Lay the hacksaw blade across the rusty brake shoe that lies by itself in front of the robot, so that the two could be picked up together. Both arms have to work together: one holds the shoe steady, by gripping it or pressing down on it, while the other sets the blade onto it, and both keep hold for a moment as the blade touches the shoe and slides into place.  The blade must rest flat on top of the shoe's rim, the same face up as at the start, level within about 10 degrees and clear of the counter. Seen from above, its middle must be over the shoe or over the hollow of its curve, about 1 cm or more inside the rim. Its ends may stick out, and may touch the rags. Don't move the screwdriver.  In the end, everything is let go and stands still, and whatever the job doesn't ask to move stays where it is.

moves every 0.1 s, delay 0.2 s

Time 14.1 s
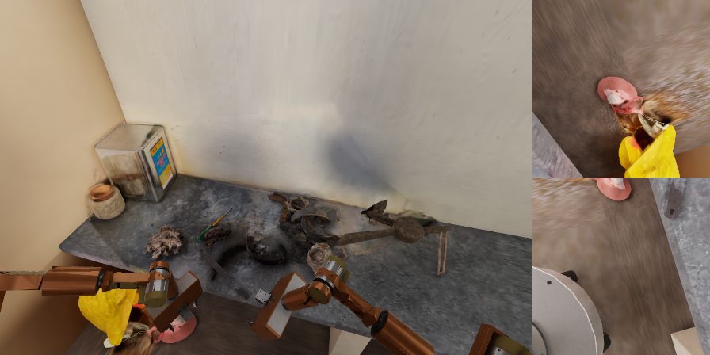C539 R498688329457587525551501586084e603644273 L436716335501600501437501423084e360617307 E500541

B520502495
B520502495
B520502496
B520501496
B520501496
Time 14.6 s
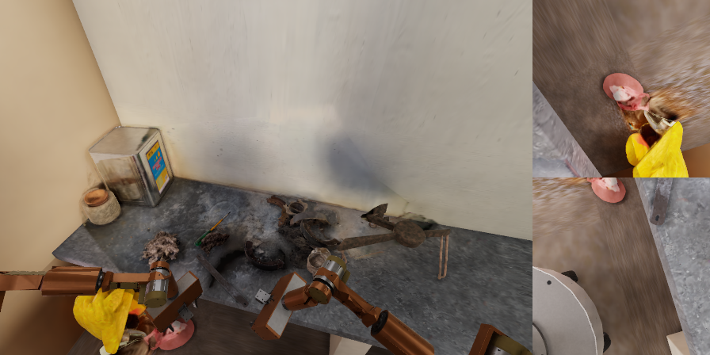C539 R498688329457587525551501586084e603644273 L436716335501600501437501423084e360617307 E500541

B519501495
B519501495
B519501495
B520501495
B520501495
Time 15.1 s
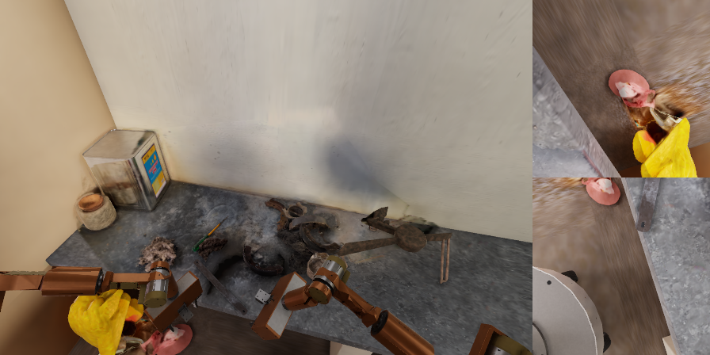C539 R498688329457587525551501586084e603644273 L436716335501600501437501423084e360617307 E500541

B520501495
B520501495
B520501496
B520501496
B520502496
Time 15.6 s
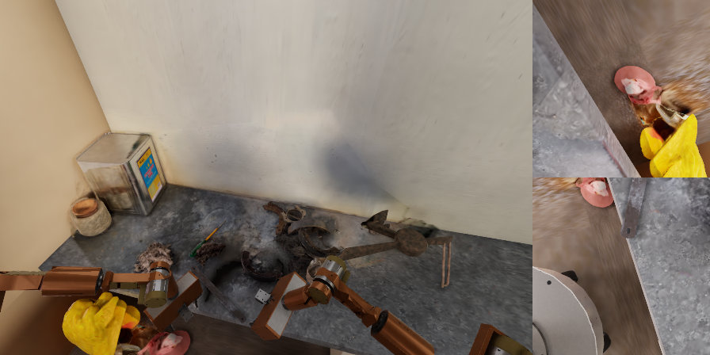C539 R498688329457587525551501586084e603644273 L436716335501600501437501423084e360617307 E500541

B520502495
B520502495
B520501495
B520501495
B520501495
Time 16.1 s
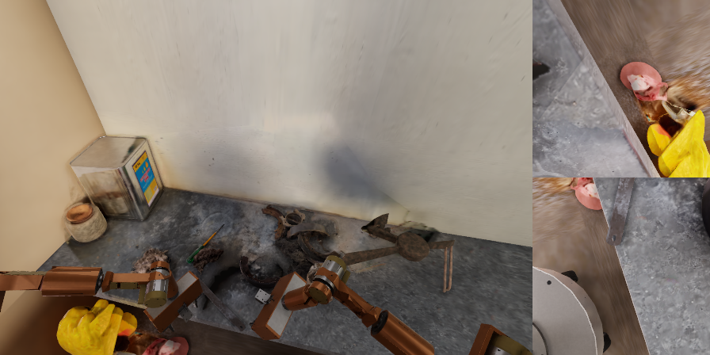C539 R498688329457587525551501586084e603644273 L436716335501600501437501423084e360617307 E500541

B520501496
B520501496
B519501495
B519501495
B519501495
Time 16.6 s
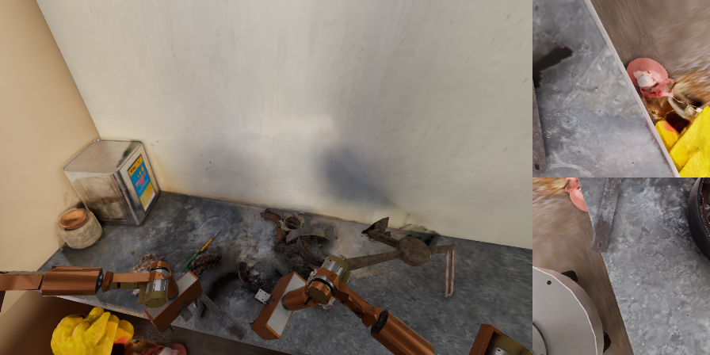C539 R498688329457587525551501586084e603644273 L436716335501600501437501423084e360617307 E500541

B520501495
B520502496
B520502496
B520502495
B520501495
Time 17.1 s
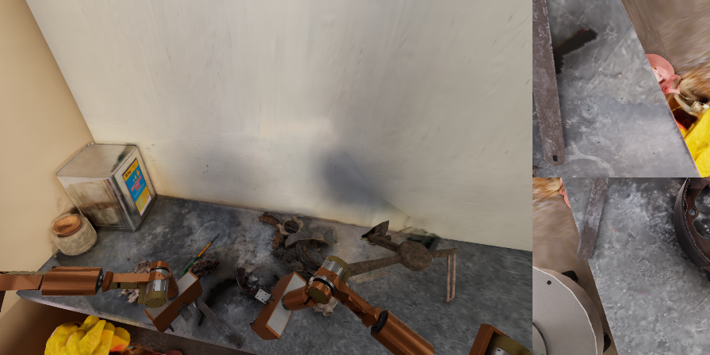C539 R498688329457587525551501586084e603644273 L436716335501600501437501423084e360617307 E500541

B520501495
B520501495
B520501495
B520501496
B520501496
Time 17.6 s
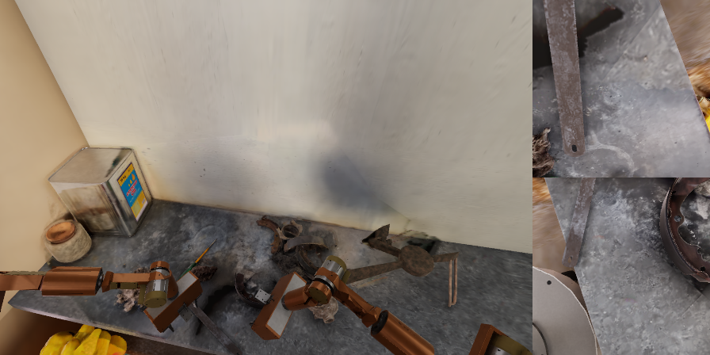C539 R498688329457587525551501586084e603644273 L436716335501600501437501423084e360617307 E500541

B520501496
B520502495
B520502495
B520502495
B520501495
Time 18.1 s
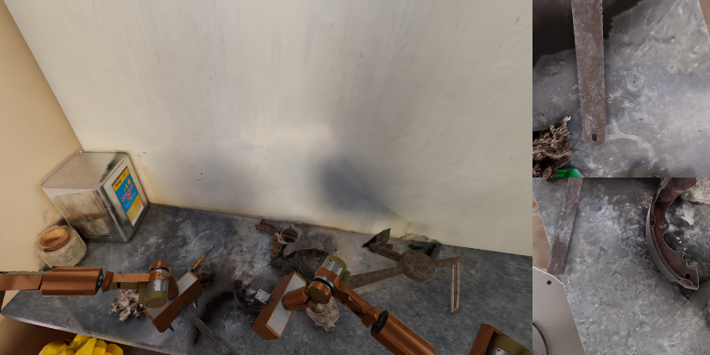C539 R498688329457587525551501586084e603644273 L436716335501600501437501423084e360617307 E500541

B520501495
B520501496
B520501496
B519501495
B519501495
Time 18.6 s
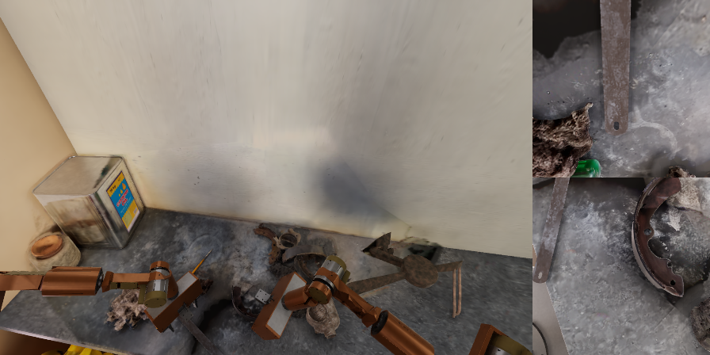C539 R498688329457587525551501586084e603644273 L436716335501600501437501423084e360617307 E500541

B514501497
B510500498
B506500499
hold
hold
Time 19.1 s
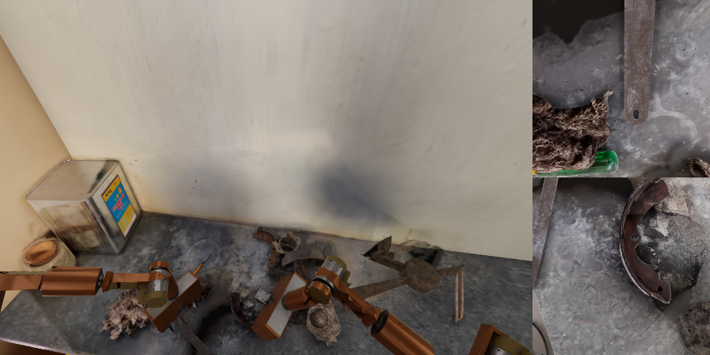C539 R498688329457587525551501586084e603644273 L436716335501600501437501423084e360617307 E500541

hold
hold
R490510504 L497514499499500500463
R483517507 L495525497499500499463
R482516506 L494525496500500500482
R489509503 L497514497500500500495
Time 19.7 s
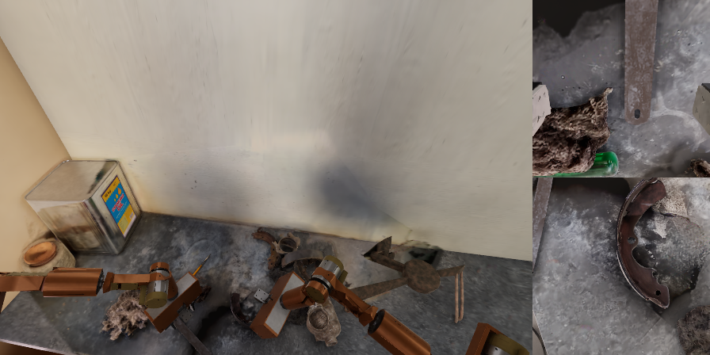C539 R496691331457587525551501586084e601643274 L434720336501600500437501422058e360617307 E500541

R491507503e497497510 L498511498
R491509504e498496512 L497513498
R491508504 L498512497
R493507503 L498510498
R494505502 L499508499
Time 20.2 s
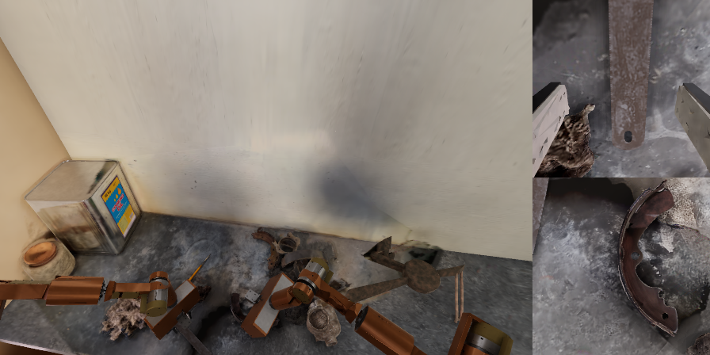C539 R491696333457587525551500586084e597642277 L432728334501600500437501422048e361620304 E500541

R495504501 L499507499
R496504501e501497509 L499506499
R496504501e502497511 L499505499
R496503502 L499505499
R497504502 L499505499
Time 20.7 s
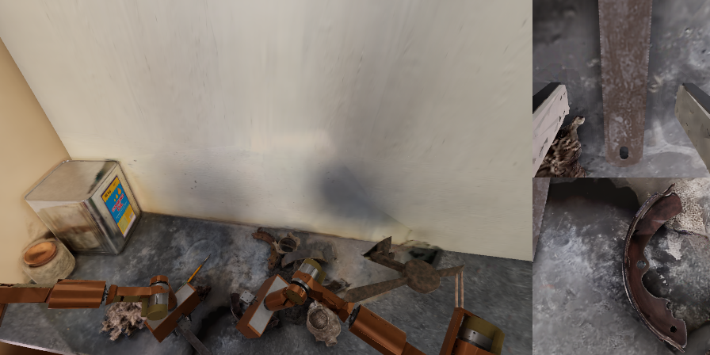C539 R487699334457587525551501586084e595641279 L432732334501600500437501422048e362621303 E500541

R498502501 L499504499
hold
Re503499505
Re503499505
hold
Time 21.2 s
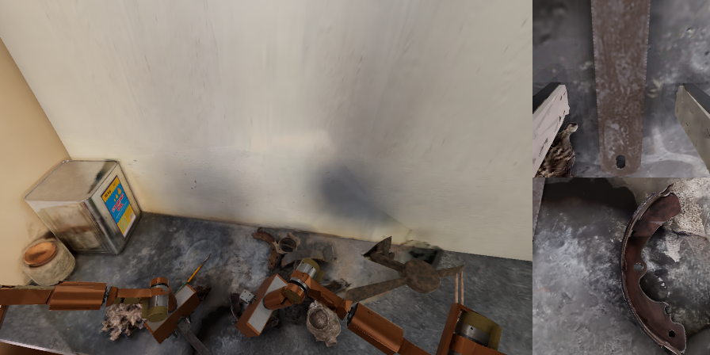C539 R487700335457587525551500586084e595640281 L431734334501600500437501422048e362622303 E500541

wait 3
L501501499
L501503499
L501503499
L502503499
L501503499
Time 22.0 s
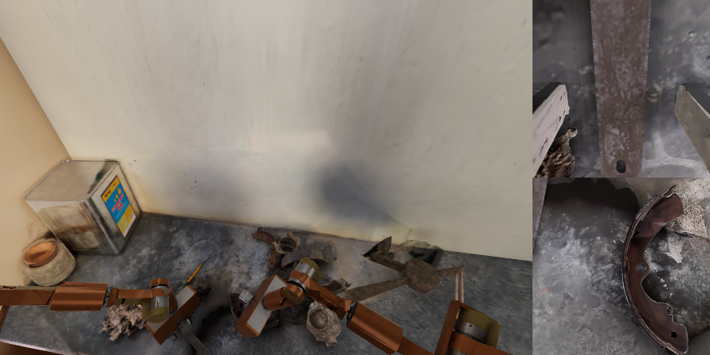C539 R486700334457587525551500586084e595640282 L432734333501600500437501422048e363622302 E500541

L500503499
L500502500
L500502500
L500503500
L501503500
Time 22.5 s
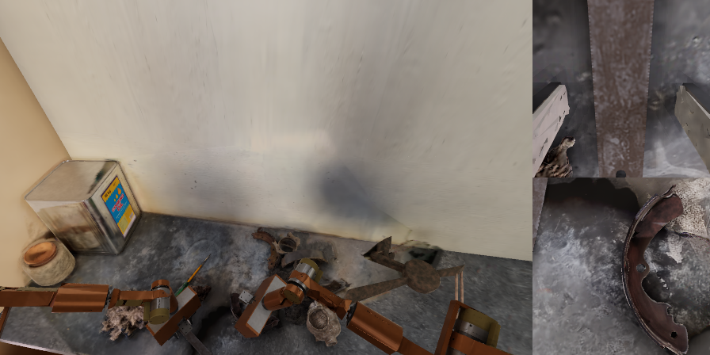C539 R486700334457587525551500586084e595640282 L432736333501600500437501422048e364622302 E500541

L500503500
L500502500
L500500500
hold
L500499500
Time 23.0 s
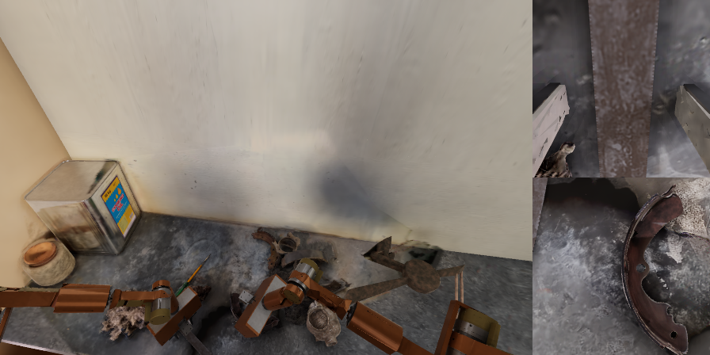C539 R486700334457587525551500586084e595640282 L432737333501600500437501422048e364623302 E500541

L500498499
hold
hold
L500499500
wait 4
R500500500500501500460 L500500500500500500460
R500500500500501500460 L500500500500500500460
R500500500500500500464 L500500500500500500473
R500500500500500500480 L500500500500500500478
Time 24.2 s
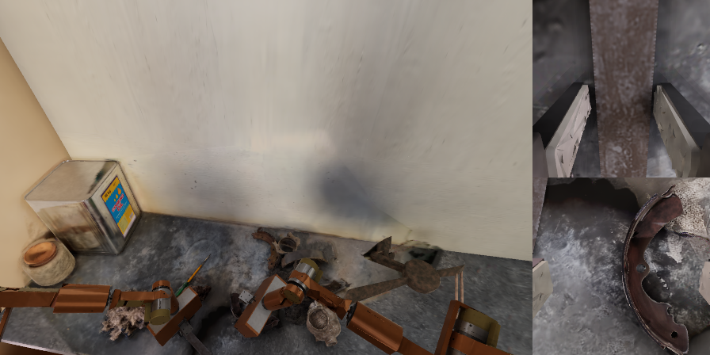C539 R486700335457587525552501586057e595640282 L433736333502600500437501422026e364623302 E500541

R500501500500500500492 L500500500500500500478
L500500500500500500478
hold
hold
hold
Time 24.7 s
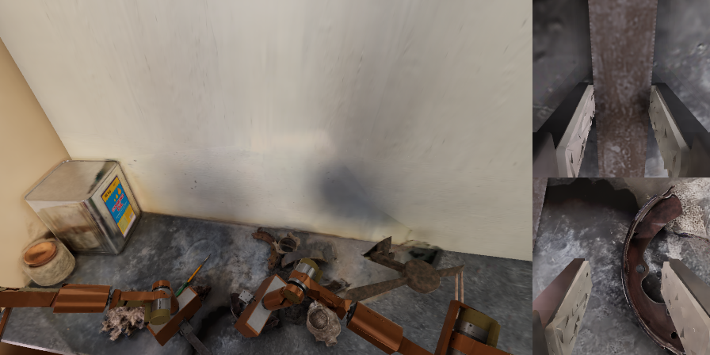C539 R486700335457587525552501586030e595640282 L433736333502600500437501422023e364622302 E500541

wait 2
L501490501
L501480502
L505474506
L508471510500499500490
R498507501e501498506 L510477512
R496515502e499497507 L510485511500498500490
R496517503 L516493517500497501490
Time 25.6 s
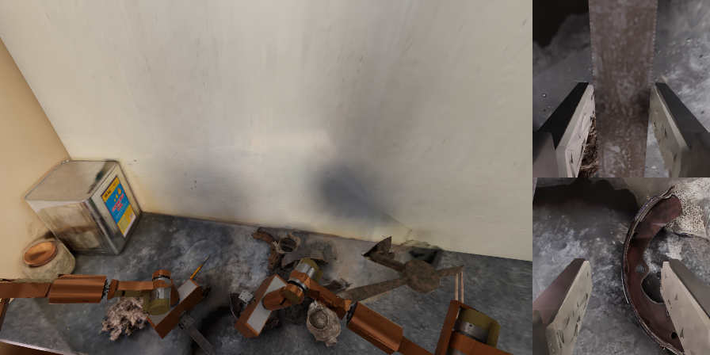C539 R486700335457587525551500586029e595640282 L435725335501600500437501422023e363620306 E500541

R496516502 L522497524
R496511501 L520498520501499500490
R496511501500501500500 L519499520501498500490
R496514501 L523500523500497500490
R497511500e499497507 L520500519
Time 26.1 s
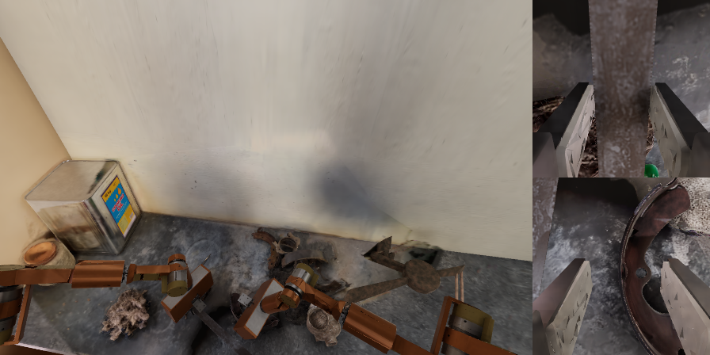C539 R485708336458587526552500585029e593639284 L443722345500600501440500420023e372618312 E500541

R497511501e499496509 L519499519500498500490
R497512503 L520499521500497500490
R498512502 L519499519
R498506501 L512499510
R498504500 L508501508501499500490
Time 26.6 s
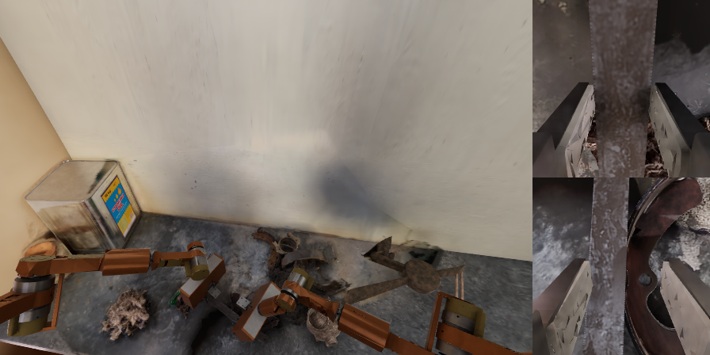C539 R483715337458587526553500585029e591638286 L453722355499600500444500417023e385618316 E500541

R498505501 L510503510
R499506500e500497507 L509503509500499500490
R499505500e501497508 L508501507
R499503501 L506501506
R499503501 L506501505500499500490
